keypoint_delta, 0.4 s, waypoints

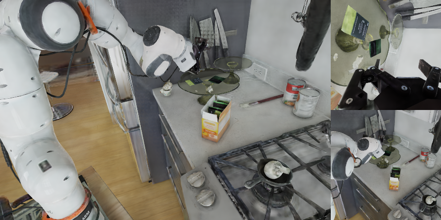R 149 328 871, 62 50 60, 35 -87 36, 85. Camera 576, -6 55 83, 99 10 0

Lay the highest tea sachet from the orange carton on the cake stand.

R502502503497503499502496501
